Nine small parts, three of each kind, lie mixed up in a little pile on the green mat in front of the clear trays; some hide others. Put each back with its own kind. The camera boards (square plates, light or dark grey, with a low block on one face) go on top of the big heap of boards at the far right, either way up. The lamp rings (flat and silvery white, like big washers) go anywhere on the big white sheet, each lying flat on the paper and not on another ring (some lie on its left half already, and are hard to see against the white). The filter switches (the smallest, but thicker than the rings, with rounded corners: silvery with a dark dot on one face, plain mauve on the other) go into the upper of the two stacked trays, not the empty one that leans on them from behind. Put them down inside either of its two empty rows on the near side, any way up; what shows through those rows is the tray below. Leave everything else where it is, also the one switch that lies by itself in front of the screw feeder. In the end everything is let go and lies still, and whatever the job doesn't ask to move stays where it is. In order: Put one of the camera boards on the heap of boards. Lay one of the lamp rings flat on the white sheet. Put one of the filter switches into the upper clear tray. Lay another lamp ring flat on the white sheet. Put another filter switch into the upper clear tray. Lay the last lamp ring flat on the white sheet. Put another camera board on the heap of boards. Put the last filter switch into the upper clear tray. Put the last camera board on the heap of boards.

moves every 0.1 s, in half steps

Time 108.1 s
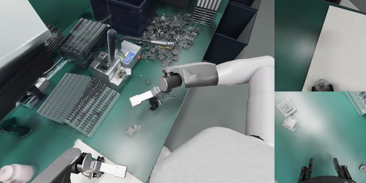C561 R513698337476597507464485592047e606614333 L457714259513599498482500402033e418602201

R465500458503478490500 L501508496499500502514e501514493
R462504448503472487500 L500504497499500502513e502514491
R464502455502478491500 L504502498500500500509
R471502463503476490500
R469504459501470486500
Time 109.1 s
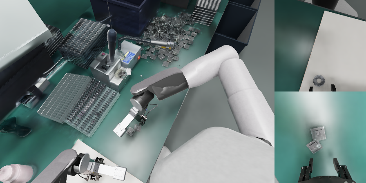C561 R497701314494600502427494568047e573610339 L456705256513599497482500402044e418600193

R467506458498480493500 L484462463
R474506468499484494500 L487468471
R485504483501492496500 L493482484
R489504488500494497500e473486496 L493490484
R490504490500494497500e475484495 L492492481
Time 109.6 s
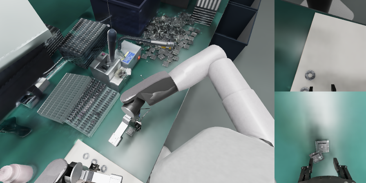C561 R492702308498600500420498560047e563608338 L454699250513599498482500402044e421599182

R489500491501492498500 L492492481
R492500491501494498500 L493492484
R495502493500496497500 L493494486
R497502495 L496496489
R495502496501496498500 L496496489
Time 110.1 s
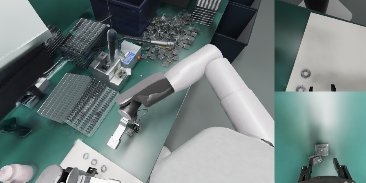C561 R490702306499600500418499557047e559607337 L452698247513599498482500402044e423600176

R497502495 L496496489
R495502493500496497500 L495496491
R495502496e487486497 L496498492
L498498496
R499498504
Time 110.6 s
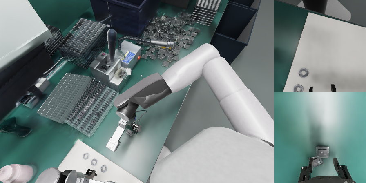C561 R490703305500600500416500555047e556606336 L452697245513599498482500402044e424600174

hold
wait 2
R503522503
R503544505
R507554504
R506548499
